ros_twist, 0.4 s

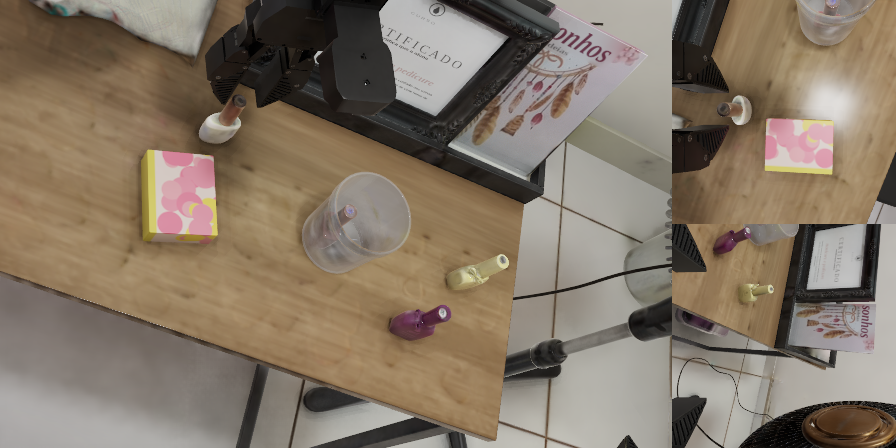R 266 -338 160, 79 21 -58, 26 -96 0, 108. L 489 110 99, 0 0 -100, -32 95 0, 31. Camera 79 241 715, 42 -34 -84, 16 -89 43

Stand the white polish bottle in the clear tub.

right_twist: {linear: {x: 0.000, y: 0.000, z: 0.000}, angular: {x: 0.00, y: 0.00, z: 0.00}}
right_gripper: {position: 0.108}
left_twist: {linear: {x: 0.002, y: -0.002, z: -0.010}, angular: {x: -0.01, y: -0.01, z: -0.01}}
left_gripper: {position: 0.000}
